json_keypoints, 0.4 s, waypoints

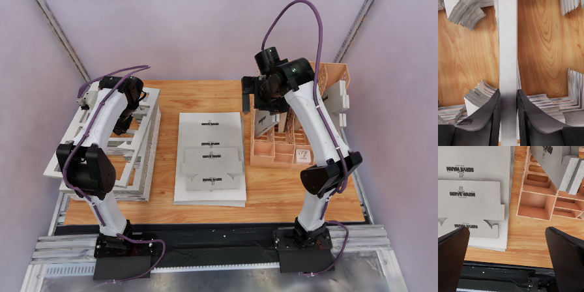R 355 -150 291, 47 11 -88, 3 -99 -11, 84. L 359 333 190, 10 64 -77, 98 -18 -2, 13. Camera -139 5 936, 49 -3 -87, -4 -100 2
{"right": {"points": [298.9, -163.5, 396.8, 353.0, -98.7, 297.0, 356.4, -201.5, 285.8]}, "left": {"points": [346.6, 256.8, 282.0, 374.5, 330.2, 189.8, 342.5, 336.0, 190.5]}}

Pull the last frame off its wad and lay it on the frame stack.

{"right": {"points": [299.1, -163.5, 396.9, 353.0, -98.5, 297.1, 356.4, -201.7, 285.8]}, "left": {"points": [351.8, 260.0, 258.5, 368.3, 336.3, 166.8, 348.3, 338.1, 167.0]}}
